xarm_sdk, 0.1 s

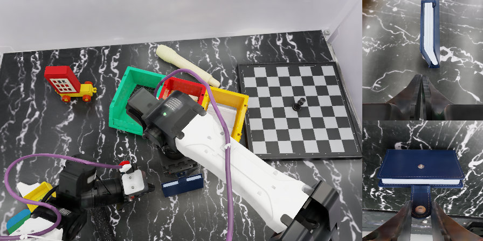R 282 -12 122, 3 -1 -100, 19 -98 2, 20. L 260 64 62, 17 -89 -42, -98 -19 1, 0. Camera 133 -8 753, 40 -2 -91, -7 -100 -1
right.set_servo_cartesian([282.2, -11.9, 121.7, 178.9, -1.5, 11.2])
right.set_gripper_position(192)
left.set_servo_cartesian([260.1, 64.5, 61.7, 178.9, -65.4, -77.7])
left.set_gripper_position(0)

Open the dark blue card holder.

right.set_servo_cartesian([281.9, -10.7, 112.7, 179.9, 1.5, 11.7])
right.set_gripper_position(77)
left.set_servo_cartesian([257.9, 65.1, 58.4, 177.0, -64.8, -76.0])
